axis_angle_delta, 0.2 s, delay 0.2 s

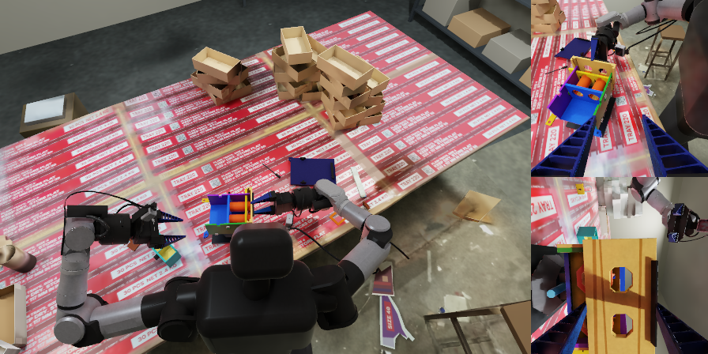R 359 0 163, -22 98 1, 0 -1 100, 82. L 222 227 320, 19 -86 -48, -97 -23 3, 58. Camera -200 -37 1220, 55 -1 -83, -6 -100 -3

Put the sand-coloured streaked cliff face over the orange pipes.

right position: -0.1 0.0 -1.0; rotation: -0.21 0.79 0.57 0.2; gripper: 4.1
left position: 0.0 0.0 0.0; rotation: 0.70 0.53 0.47 0.1; gripper: 5.8
